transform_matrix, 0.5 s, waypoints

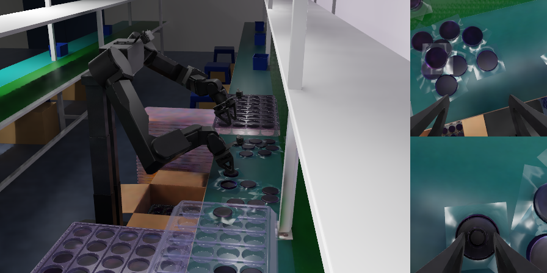R 443 -102 30, 47 12 -87, 24 -97 0, 37. L 432 159 153, 49 -14 -86, -26 -97 1, 75. Camera 518 -1829 799, -10 93 -34, 99 10 0
right matrix: 0.848 0.244 0.471 0.443 0.211 -0.970 0.123 -0.102 0.487 -0.005 -0.873 0.030; gripper: 0.037
left matrix: 0.834 -0.260 0.487 0.432 -0.222 -0.966 -0.136 0.159 0.506 0.005 -0.863 0.153; gripper: 0.075

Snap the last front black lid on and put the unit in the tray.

right matrix: 0.870 0.069 0.488 0.445 0.059 -0.998 0.036 -0.147 0.489 -0.002 -0.872 0.095; gripper: 0.074
left matrix: 0.835 -0.256 0.488 0.433 -0.217 -0.967 -0.136 0.159 0.506 0.008 -0.862 0.153; gripper: 0.076
